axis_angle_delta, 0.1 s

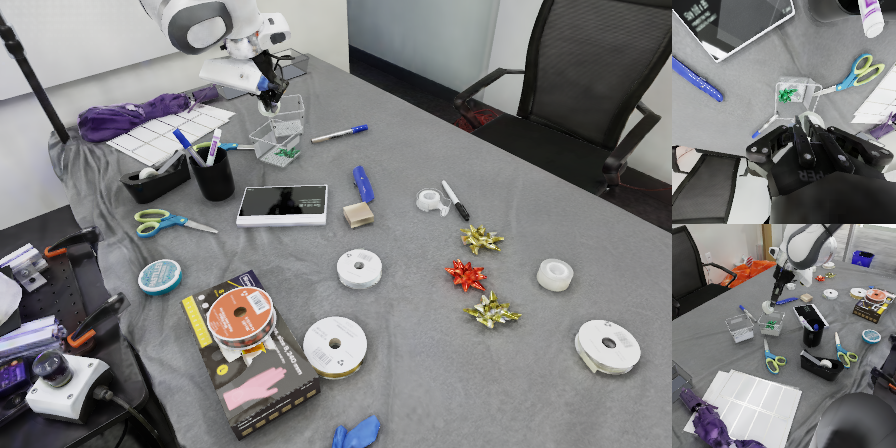R 657 145 152, 24 21 -95, -46 88 8, 13. Camera 270 -721 611, 39 63 -67, 82 -57 -6

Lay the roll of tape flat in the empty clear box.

position: 0.9 1.1 0.0; rotation: 0.15 0.28 -0.95 7.1; gripper: 0.0
